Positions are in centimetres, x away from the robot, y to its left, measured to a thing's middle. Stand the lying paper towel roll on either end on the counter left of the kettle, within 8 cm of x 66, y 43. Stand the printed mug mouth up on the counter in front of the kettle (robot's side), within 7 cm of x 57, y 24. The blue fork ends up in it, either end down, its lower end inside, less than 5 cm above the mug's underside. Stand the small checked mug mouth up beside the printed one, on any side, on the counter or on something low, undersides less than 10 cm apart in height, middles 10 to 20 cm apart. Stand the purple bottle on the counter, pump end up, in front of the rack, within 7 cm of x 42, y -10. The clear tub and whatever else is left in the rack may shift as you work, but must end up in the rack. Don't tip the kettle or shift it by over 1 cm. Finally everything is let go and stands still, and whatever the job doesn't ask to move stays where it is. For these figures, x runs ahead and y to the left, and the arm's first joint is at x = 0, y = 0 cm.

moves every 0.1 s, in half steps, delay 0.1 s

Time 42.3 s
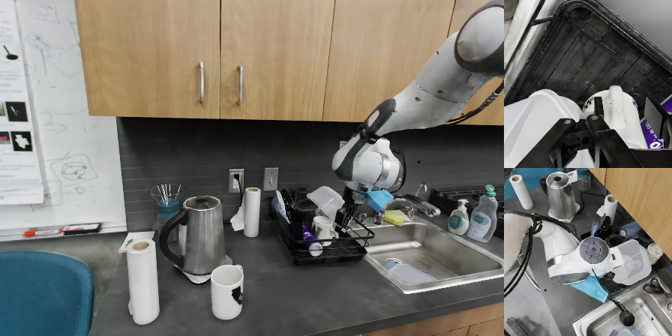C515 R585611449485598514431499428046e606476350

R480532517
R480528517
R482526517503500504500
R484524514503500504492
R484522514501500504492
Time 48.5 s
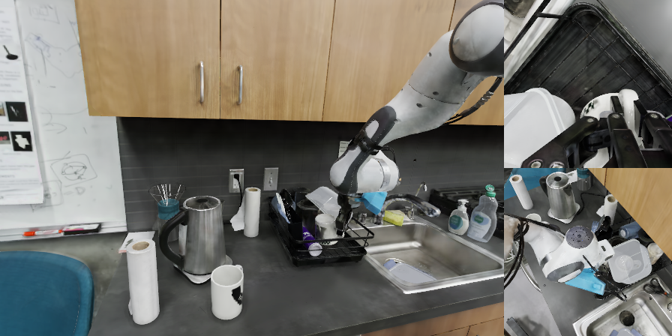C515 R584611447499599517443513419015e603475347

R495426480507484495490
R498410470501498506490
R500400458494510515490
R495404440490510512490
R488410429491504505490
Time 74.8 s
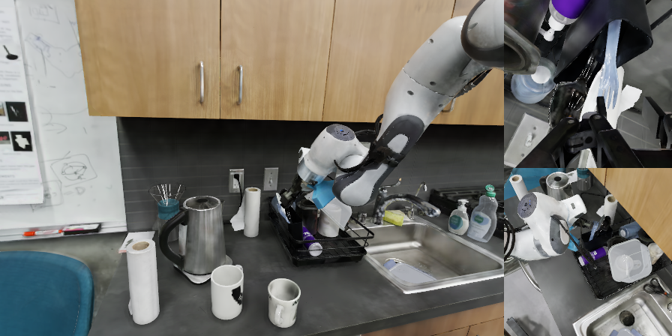C515 R535587452473580554428521433041e602474345

R495486521500502516500
R494488515502502512500
R494490511501498508500
R493490507501498506500
R493488505503498506500
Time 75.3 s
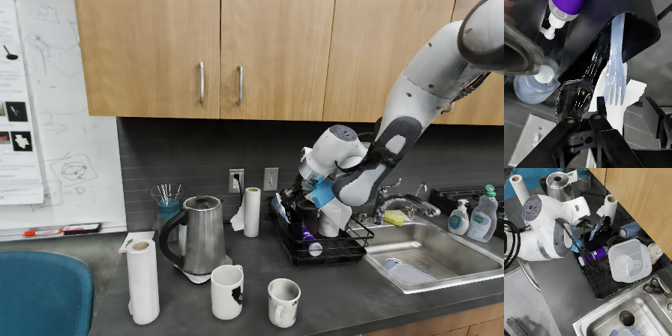C515 R535587454471579554426517435041e603475347

R495488507503498506500
R495490505
R495492505
R498496502
hold
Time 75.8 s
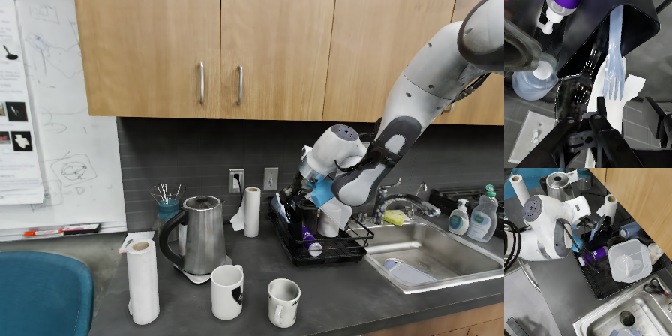C515 R534585455468578555426516435041e603475347

hold
hold
hold
hold
hold
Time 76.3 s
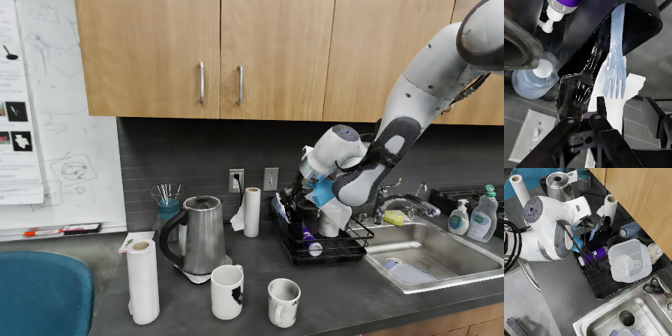C515 R534585455468577555426515435041e603475348

hold
hold
hold
R494516511
R487534522498500498500
R480544531
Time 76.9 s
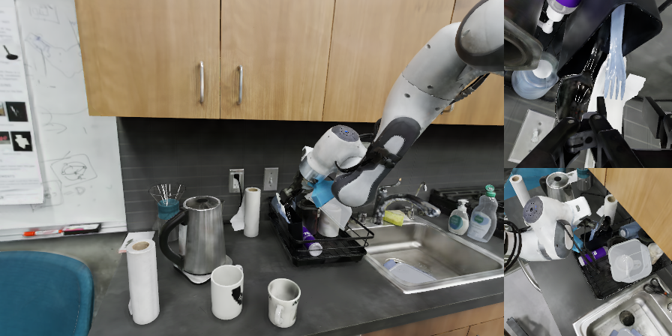C515 R535586455468577555426516435041e602476348

R475550538
R476548542
R475544540
R479534533
R480528529498504502500
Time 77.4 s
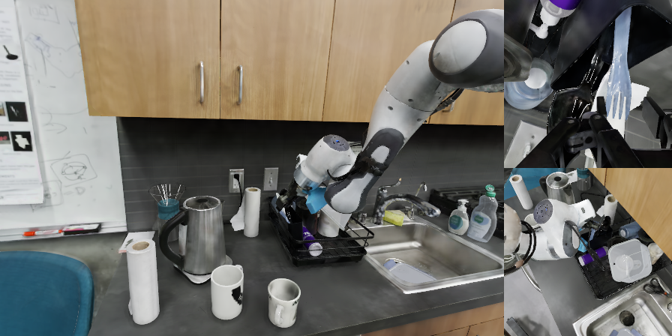C515 R532594460469579554427516434041e598480354

R485516522498504502492
R490506518498504502492
R494502511498504502494
R495500507
R497500507
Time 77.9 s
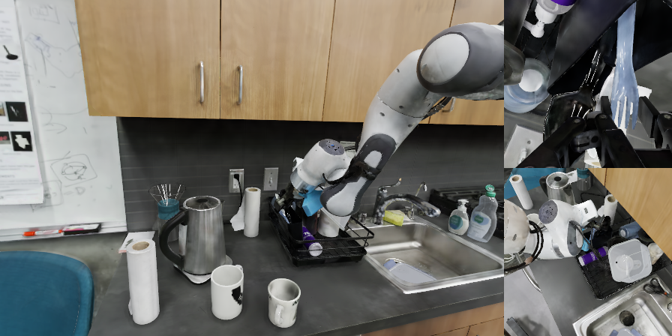C515 R530597462469579553427516434033e596483358

R497500507
R499500506
R501502506
R503502504
R502502502
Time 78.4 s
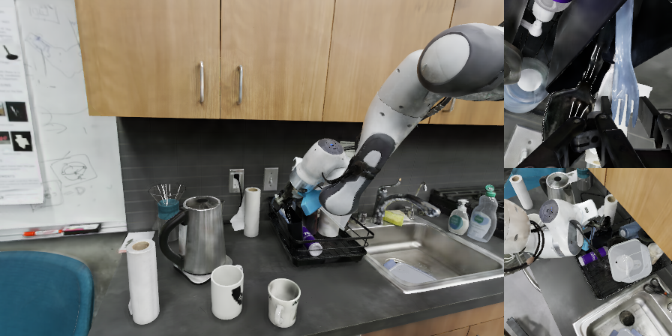C515 R529597463468579553426515434033e597483358

R502502502500500498466
R502502500500500498466
R502502500502500500469
R499502496500498500478
R499502496500498500480
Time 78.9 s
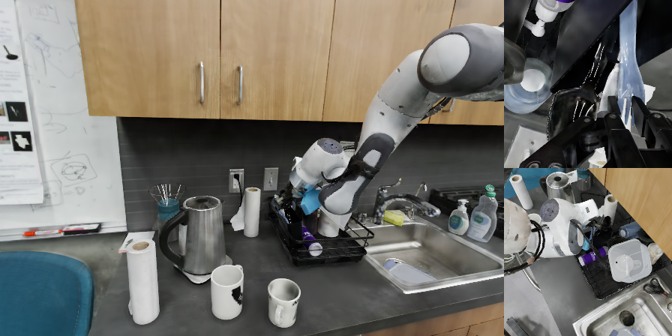C515 R530597464469579554425515435019e597484358

R499502496500498500481
R501502496500498500482
R501504496500498500483
R503504495500498498489
R504502497500500500495
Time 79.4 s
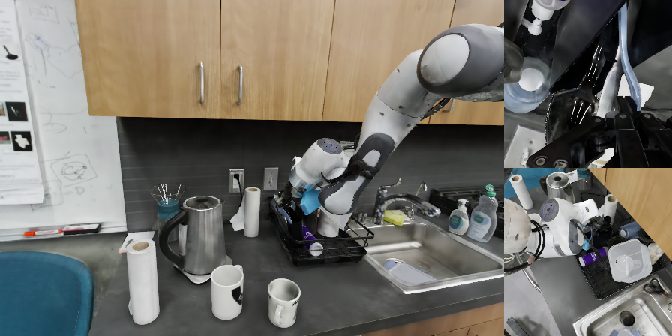C515 R529597464469579553426515435004e597484358

R504502497
R504502497
R504502499
R506502499
R506502499
R504502499
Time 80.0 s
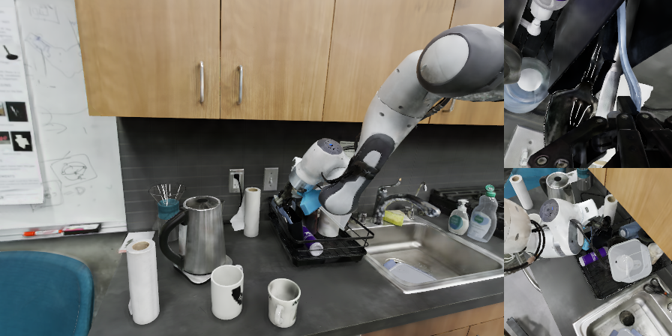C515 R529597463469578553426514435002e596484358

hold
R502478498505500503498
R501456496509500509498
R501414492514500516498
R497376490519500521498
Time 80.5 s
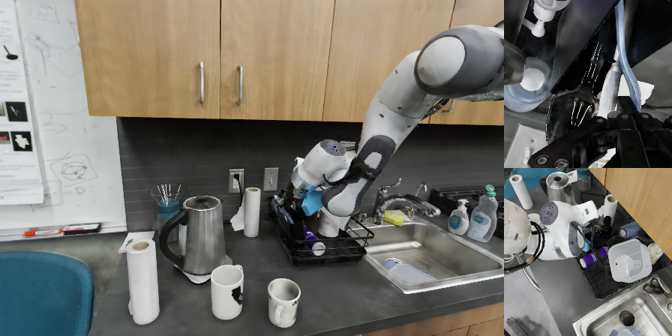C515 R530596464467577555425514435002e595483357

R494344487522500525498
R494328485522502527498
R493326477520504527498
R490332469518506528498
R478368445508512513498
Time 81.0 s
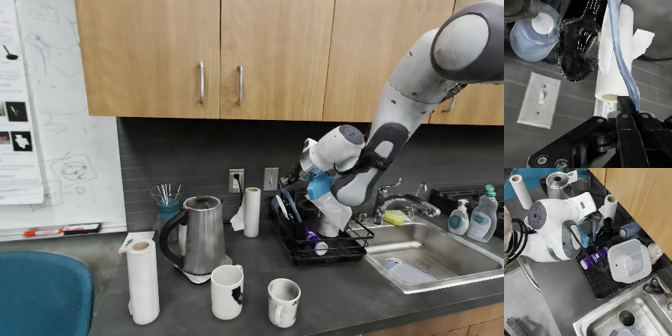C515 R529573464456563564424511436002e596477347

R467404424496516501498
R461436413487516492498
R457458409482512490498
R475468423486514490498
R479474426486520488498
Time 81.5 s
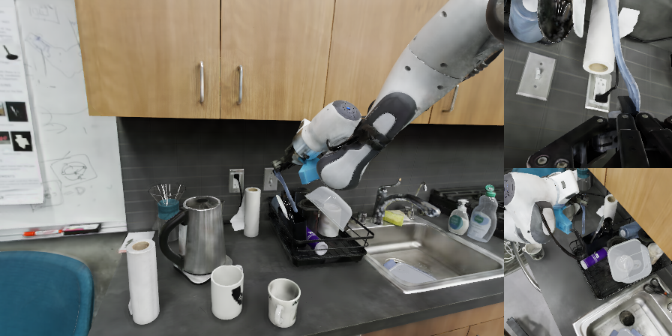C515 R522559453461565565420511442002e598469332

R480476428488524486498
R463472426492528487498
R445468423497526490498
R438474420499526492498
R453476442499520494498
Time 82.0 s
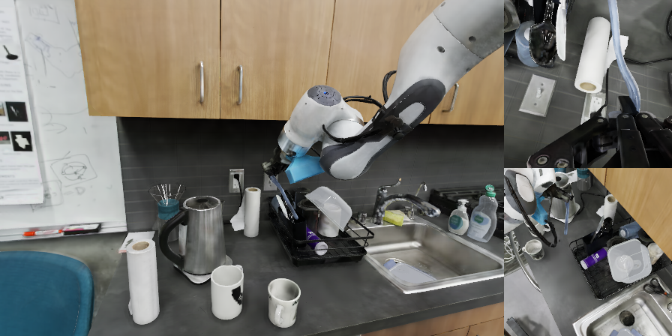C515 R517560439477573564414515452001e603466325

R452482444503520495498
R449486443507520495498
R442490432509522495498
R448488445508516497498
R444492445510518501498
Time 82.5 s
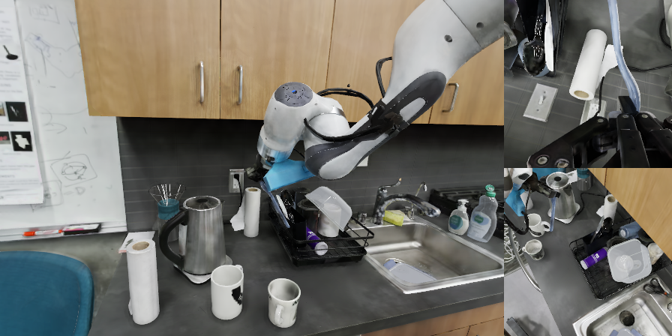C515 R509561427489573567409520463001e601466322

R442498448512520502498
R433506441514524502498
R441504454510518503498
R435510453513518506498
R433514457516520510498
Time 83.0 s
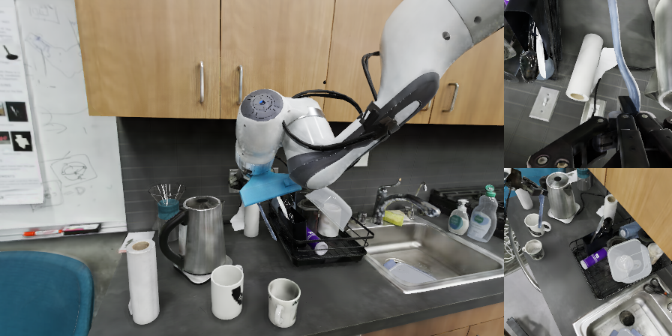C515 R501563417497569572406522475001e596467321

R433516455518520512498
R437514458516516510498
R442512464516514510498
R450508473513514508498
R456506476513512508498
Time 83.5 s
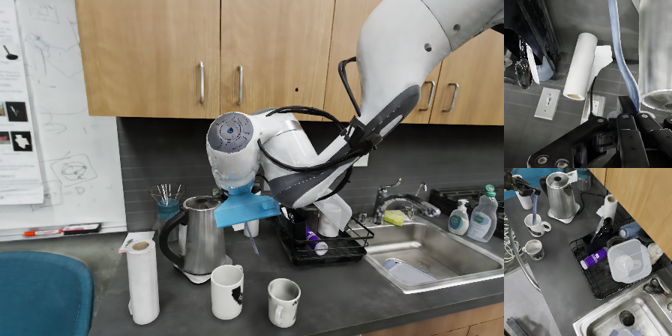C515 R493568410500562578403518486001e587469320

R458504478511510508498
R463502479509508509498
R467500481509508507498
R469498482507508505498
R469498482507506505498
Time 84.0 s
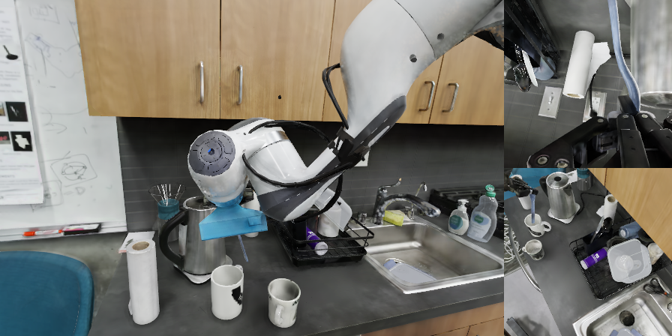C515 R489571407502558581401515492001e582471319

R469498480507506505498
R473498482507506505498
R478494485505504503498
R480492487
R482490490
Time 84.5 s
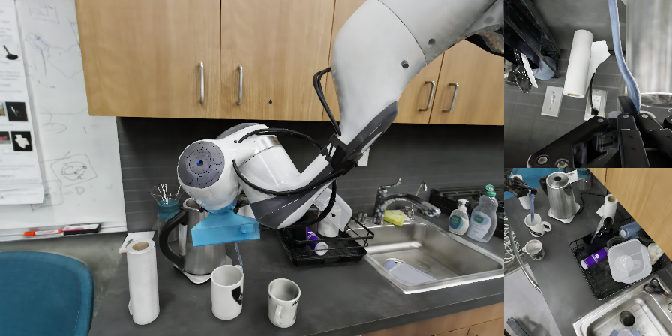C515 R486572406503556583401513495001e579473319

R484490490
R486490488
R488492490
R491496493
hold
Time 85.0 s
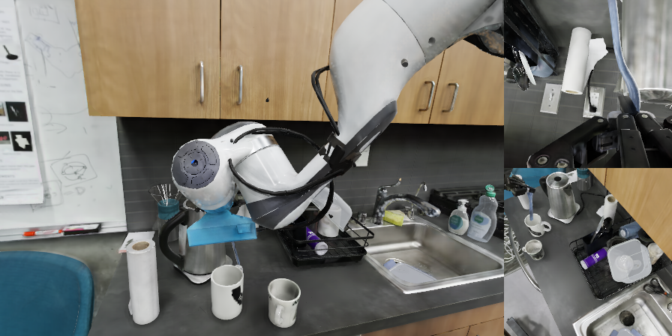C515 R485571404503555584401512496001e579473318

hold
R502504502
R504504501
R504502499
hold
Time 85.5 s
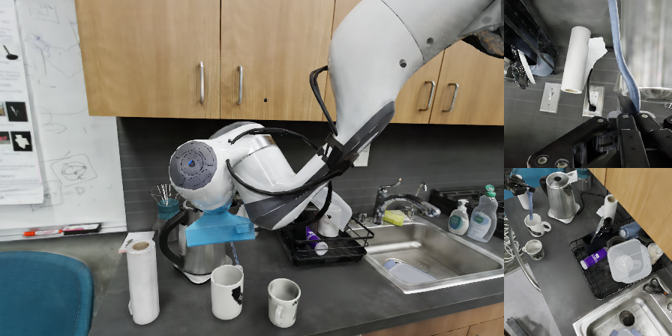C515 R484571404503554584401512496001e578473318

hold
hold
hold
hold
hold
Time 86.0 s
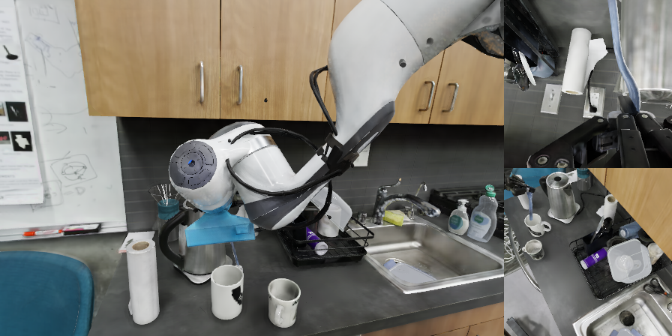C515 R484571404504555584401512496001e578473318

hold
R474514504
R449528509
R449528509
R457556508
R470578504502498498499
R480574503
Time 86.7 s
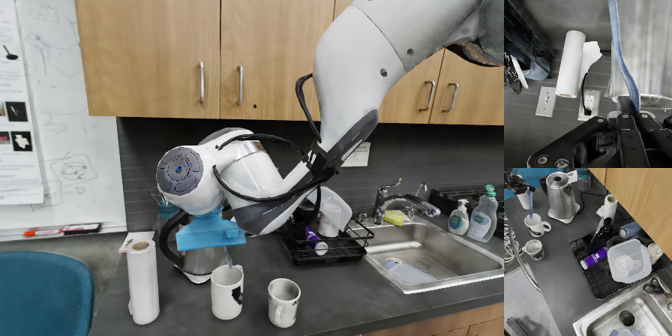C515 R480575404504555583401512497001e573476319

R488578500
R490574501
R490568501505496503499
R488548504505496503498
R488540504505494503499
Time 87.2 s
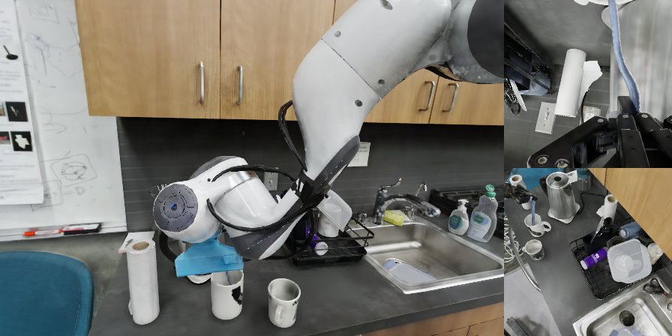C515 R480589403506556583401514498001e566481320

R488534504505494503498
R488532504505494503499
R490530503502494502498
R488528504502494502499
R488524504502494502498
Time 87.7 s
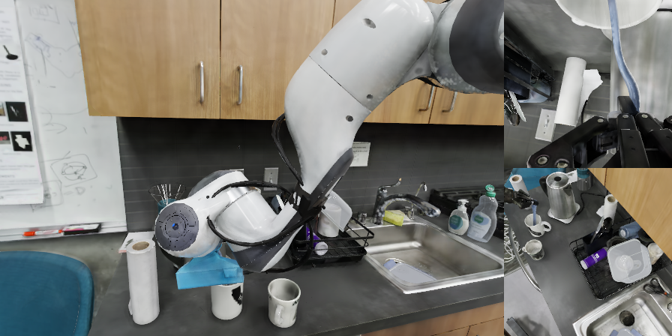C515 R481595403507555583401514499001e563483320

R488522504505494503498
R488522504505494503499
R488520504503494504499
R486514504503494504499
R487508506503494504498
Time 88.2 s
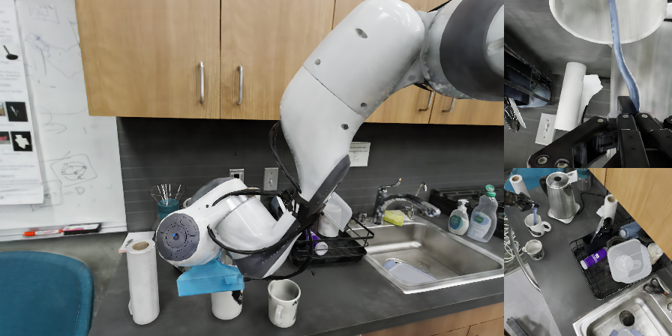C515 R481599402507555583401514499001e561485320

R487504506502492502499
R487504506502492502499
R487504506504494501499
R491504505
R495504505
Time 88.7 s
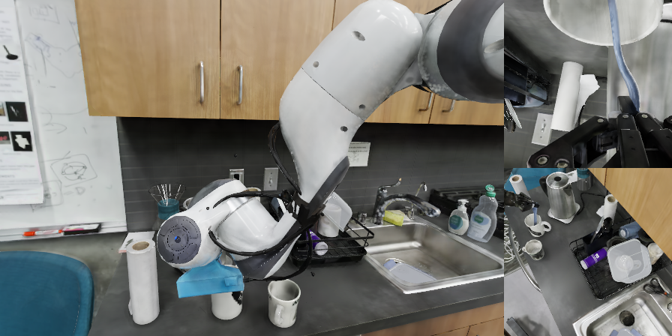C515 R480600403505555583401513497001e561485321

R496502503
hold
hold
hold
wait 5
R500498498500498500540
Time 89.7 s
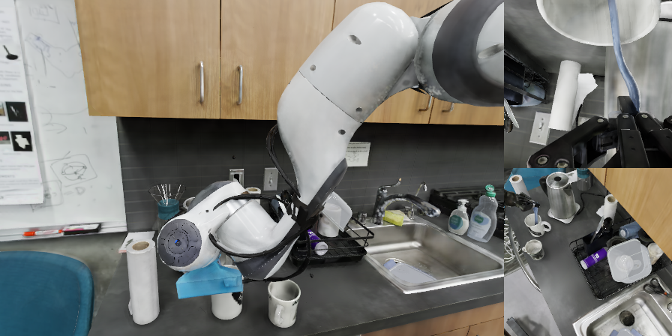C515 R479600403504554584401513497001e560486321

R500498498500498500540
R502498498500500500540
R502498498500500500531
R502498498500500500522
R502498498500500500513
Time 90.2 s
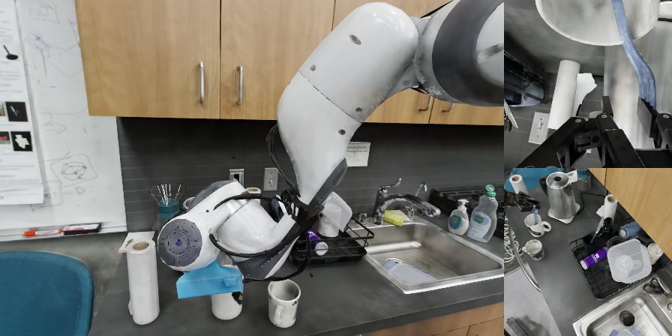C515 R479600403504554584401513496036e560486321

hold
hold
hold
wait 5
R519474477494498501500
R534448457490498501500
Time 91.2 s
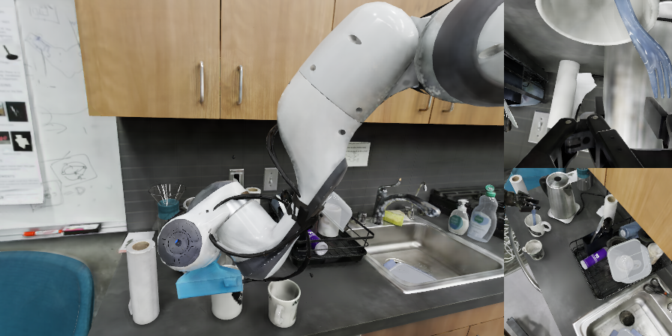C515 R479600403503554584401513496045e561485321

R557438472482496505508
R576438491478494503508
R593446515472492504506
R579464519478494501500
R580472525478494501500
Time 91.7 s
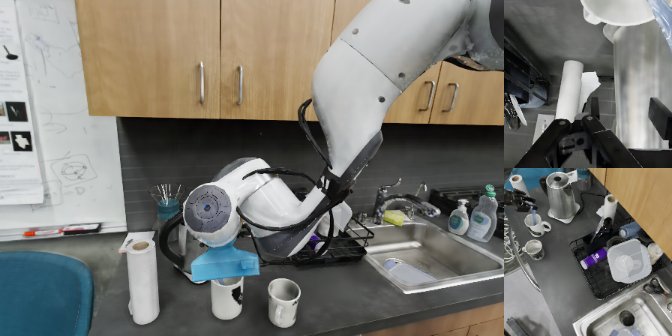C515 R487591402499561579401508492053e573476320

R578474525478492501500
R583474529476490501500
R566478523480492501500
R570478524480492501506
R572482526478492503506
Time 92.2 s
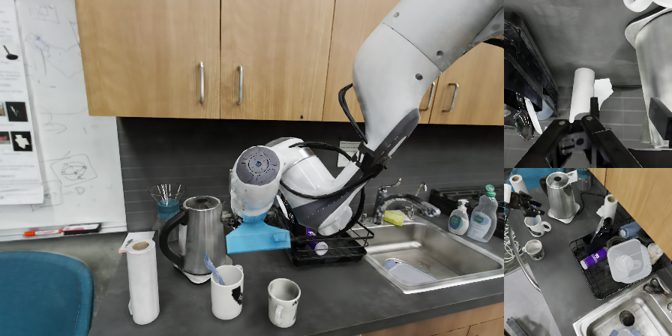C515 R501586408494570571401505488054e587470323

R581484531474492504500
R566486527480494503500
R569488529480492503500
R571494528480492503500
R580498533476490503500
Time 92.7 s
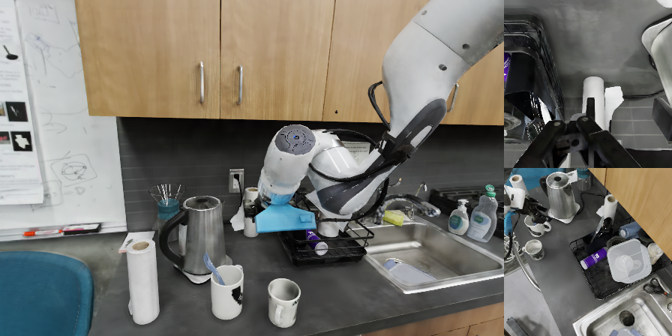C515 R513584414489578562401500483059e597467324

R565496529482494503500
R567498533482492503500
R569502532482492503500
R578506537478490503500
R563504531484492502500
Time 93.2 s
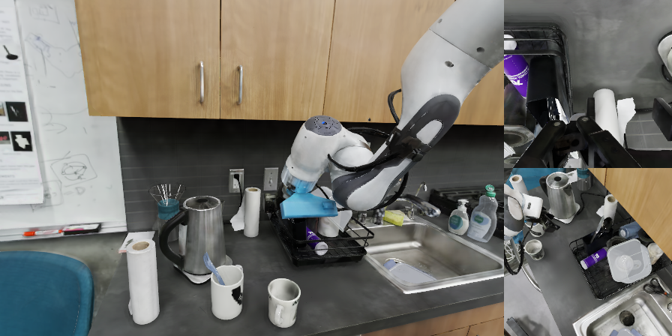C515 R526585419485585550402495480059e603466324

R565506533484492504500
R567510533482490505500
R574514538480490505500
R559510530486490502500
R535504519492492501500
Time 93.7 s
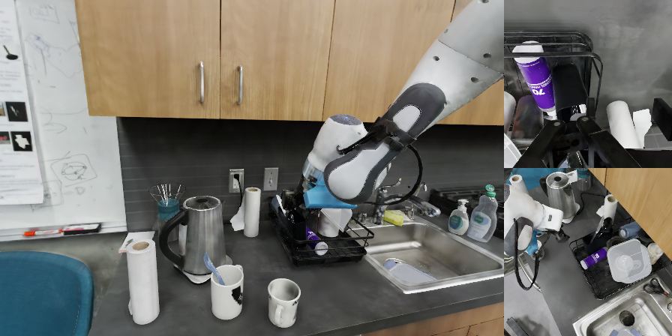C515 R540587426481590539403489478059e605466325

R537512519490492501500
R550522525484490502500
R568530535478490503500
R553524533482490501500
R548526542482490503500
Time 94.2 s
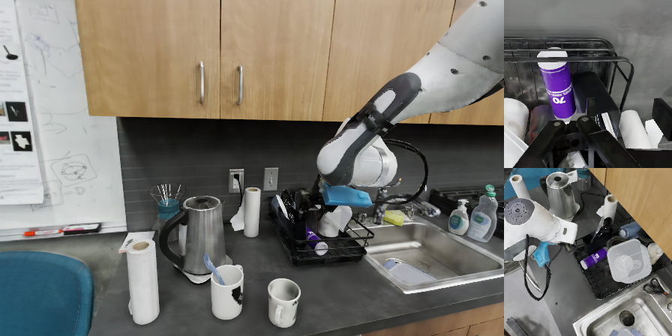C515 R551591429477592531404485475059e605466326

R549532546480490503500
R556538551480490503500
R548532550484490500500
R539532549486492502500
R530528542486492502500
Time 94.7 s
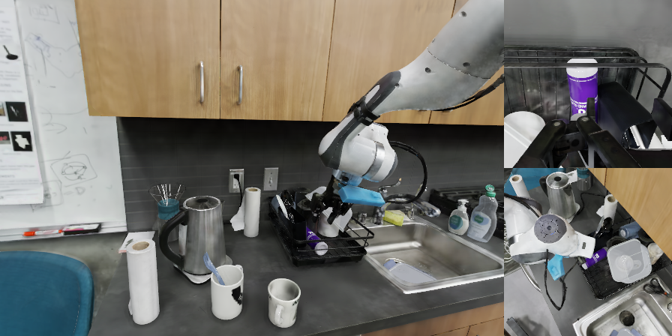C515 R562596434474595519406480473059e602468330

R526528539486492504500
R522524537488494504500
R515520534490494503500
R510518531492494503500
R506516529492496503500
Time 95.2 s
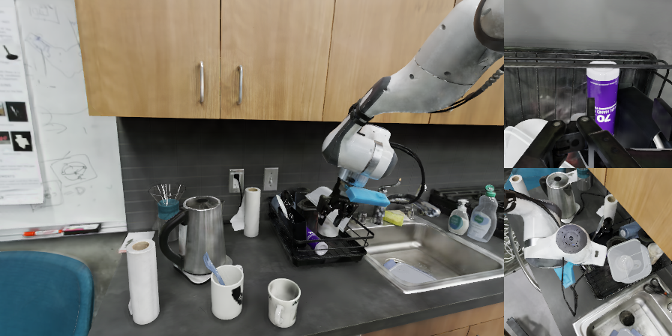C515 R569600437473596512407477472059e598470335

R506514527494496503500
R506514527494496503500
R506514525495496505500
R501510524495496505500
R497508521497496505500
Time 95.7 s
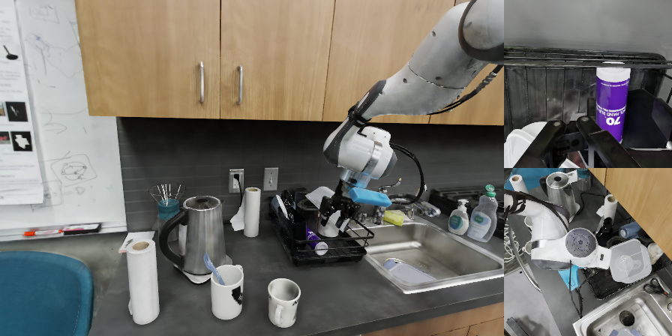C515 R572602439473596509407477472059e596472338

R493504519
R488504518
R488504516
R488504516
R492504515
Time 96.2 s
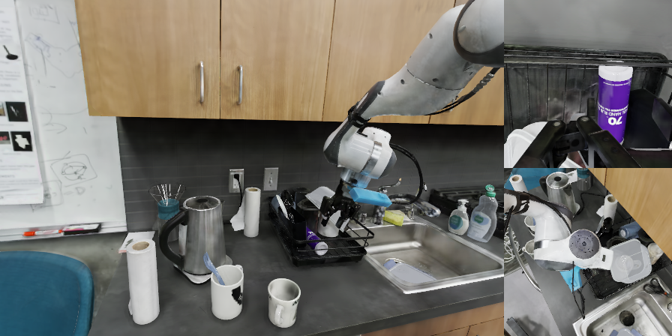C515 R572602440472596508407476471059e596472339

R495504511
R497502507
hold
hold
hold
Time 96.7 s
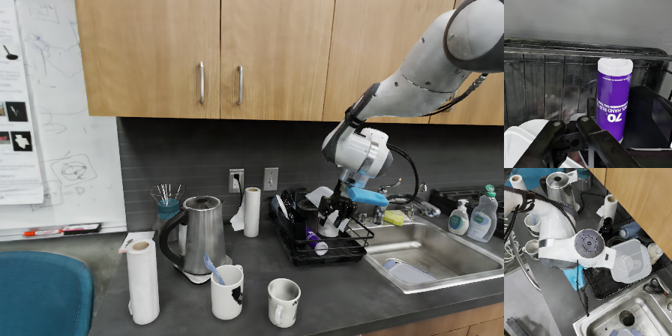C515 R571603442471596508408475471059e594474341

R502498498
R502498498
R502498498
R501498496
R499498496
R499498496
R499498496
R493518497
R488538500
R484556500498500498500
R487570506
R490574512
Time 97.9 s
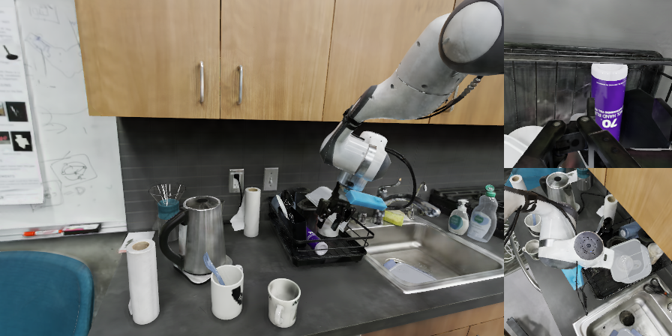C515 R568606440469595506408472471059e593475342

R491570520501498494500
R491564523503498493500
R492558525503500495500
R494552525
R495550523
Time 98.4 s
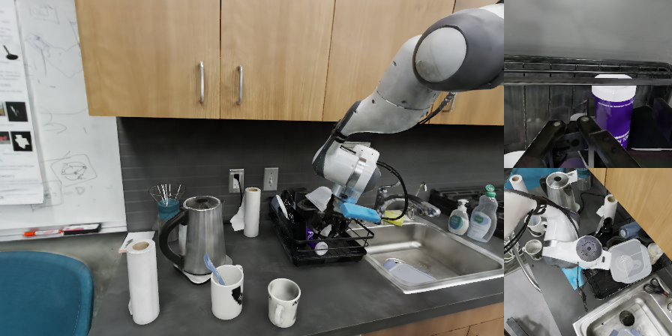C515 R565617440470595504409472471059e588480348

R497544523503500495500
R497540521503500495500
R499530520503500495495
R501522518503500495495
R501514518503500495500
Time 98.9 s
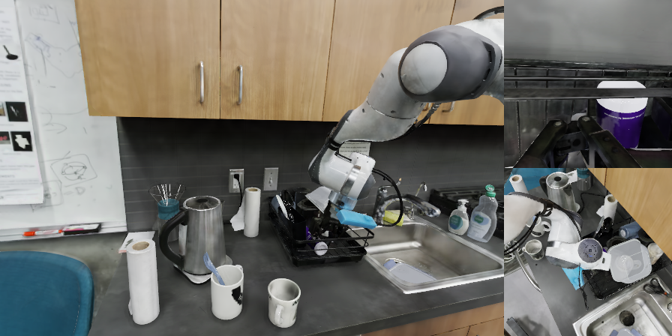C515 R564622441470595504409472471056e585483351

R500510516505500495500
R500508514
R502508514
R502508512
R503508508
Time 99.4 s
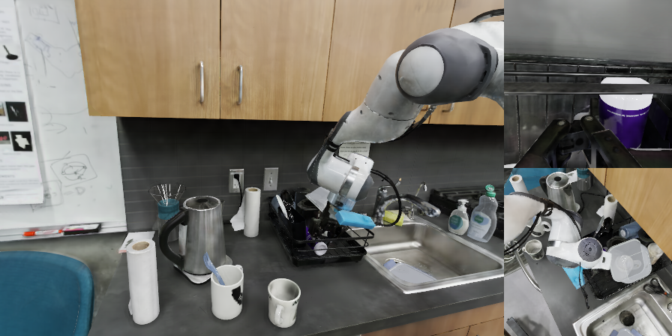C515 R564623442471596505408474470054e584484352

R503506506
hold
R500500500500500500460
R500498498500500502460
R500496498500500502460
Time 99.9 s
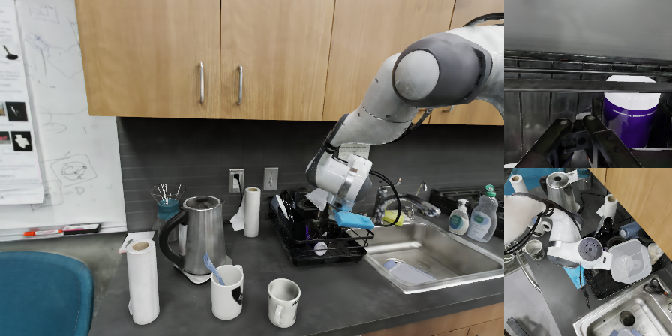C515 R564624443472596506408475470049e583485353

R500498498498500500460
R500498498498500500460
R500498498498500500460
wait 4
R504494501496494503490
R507492507495490505490
